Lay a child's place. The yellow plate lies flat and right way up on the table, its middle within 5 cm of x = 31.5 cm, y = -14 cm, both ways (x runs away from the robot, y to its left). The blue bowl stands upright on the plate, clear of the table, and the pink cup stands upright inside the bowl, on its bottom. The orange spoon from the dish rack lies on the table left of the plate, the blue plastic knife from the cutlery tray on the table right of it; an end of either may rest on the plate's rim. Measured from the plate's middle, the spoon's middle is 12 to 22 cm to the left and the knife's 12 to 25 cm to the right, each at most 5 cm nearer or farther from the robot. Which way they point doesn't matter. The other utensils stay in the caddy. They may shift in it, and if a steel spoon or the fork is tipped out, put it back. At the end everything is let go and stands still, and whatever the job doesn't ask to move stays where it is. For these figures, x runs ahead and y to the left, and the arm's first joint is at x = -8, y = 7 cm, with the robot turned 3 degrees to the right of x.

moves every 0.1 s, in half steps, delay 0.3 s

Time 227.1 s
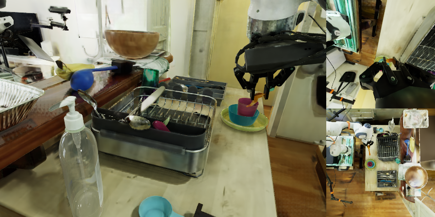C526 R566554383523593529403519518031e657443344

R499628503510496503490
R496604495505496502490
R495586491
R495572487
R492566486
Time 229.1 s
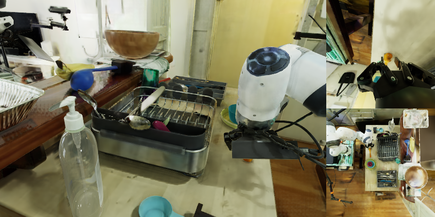C526 R566597380523590538403517520046e627448360

R502496499
R500494500
R501494502
R501494502
R501494502
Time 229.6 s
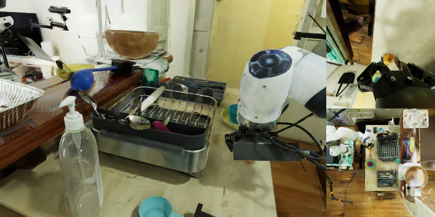C526 R566599380523590538403516519046e626448361

R501494502
R501496502
R501496502
hold
hold
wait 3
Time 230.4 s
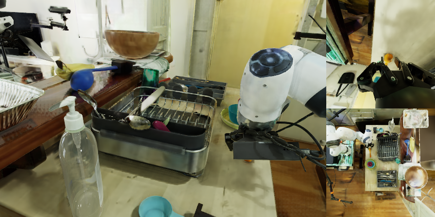C526 R566598380522590538403516519046e627447360

R500486500
R499472498
R500428496
R502390493
R503350492
R505322492
R505318513499488496500
R503322531498480494500
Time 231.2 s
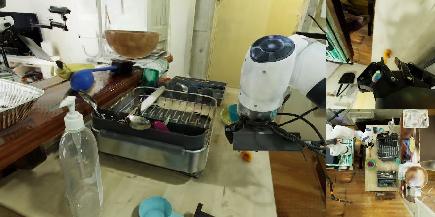C526 R565590380522590538403515520046e634445356

R502360577495464491500
R499394610491454488500
R496444641488446485500
R492476662489440483500
R484500675490436485500
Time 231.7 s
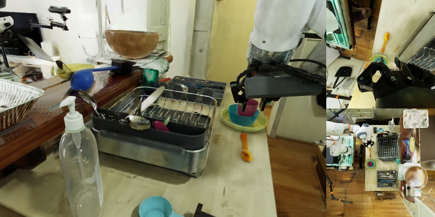C526 R563559387517589542401514509046e655442344

R480512681492432484500
R475520681492434484500
R470524683492434484500
R464530685492438486500
R462534690495440487500
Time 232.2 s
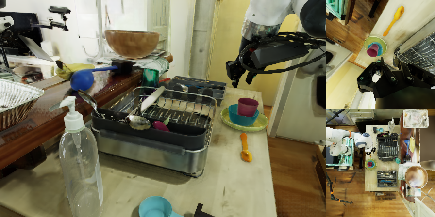C526 R563553416507591542406520471046e658442348

R461542693496444489474
R459548694496448491474
R456556693495452493477
R454562691496456495487
R452566692497460497500
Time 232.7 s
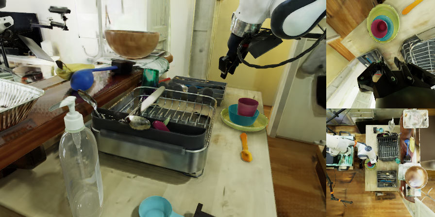C526 R561554445497592540423523441044e650442358

R450570693497460499500
R451572695496462501500
R451572695496462501500
R450572693496462501500
R448572689495462504500
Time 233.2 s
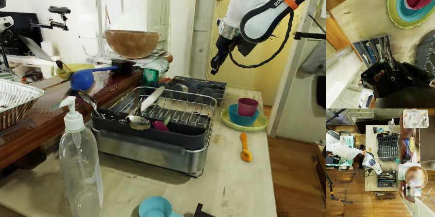C526 R556561479488592536444524421021e634449378

R454588664493468505500
R461602637493474503500
R468602596493482503500
R474594559491490504500
R478568532491494504500
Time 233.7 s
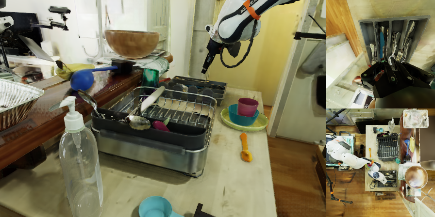C526 R552568507480592534461524411021e626462397

R482544520493496503500
R488526513493498505500
R491520510493498505500
R494522507493498503500
R496524506493498503500
